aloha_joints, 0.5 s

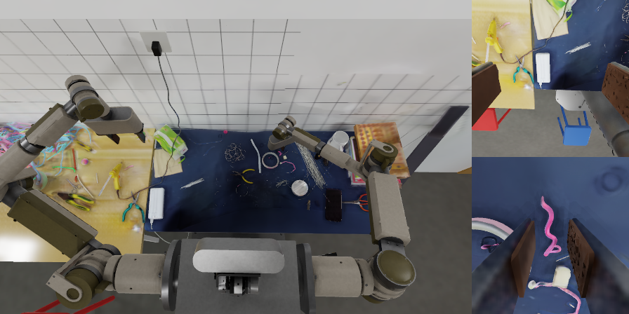R joints -22 76 -60 -106 -74 -154, 576 -213 25, 0 0 -100, 39 -92 0, 26. L joints -30 37 -103 -114 108 -57, 420 379 467, 1 -1 -100, 5 -100 1, 84. Camera 42 -3 1260, 37 1 -93, 1 -100 -1
[-0.523, 0.645, -1.802, -1.994, 1.879, -0.999, 1.00, -0.386, 1.329, -1.053, -1.858, -1.300, -2.696, 0.31]

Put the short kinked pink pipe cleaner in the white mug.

[-0.526, 0.644, -1.797, -1.993, 1.882, -0.993, 1.00, -0.392, 1.330, -1.036, -1.858, -1.290, -2.713, 0.31]
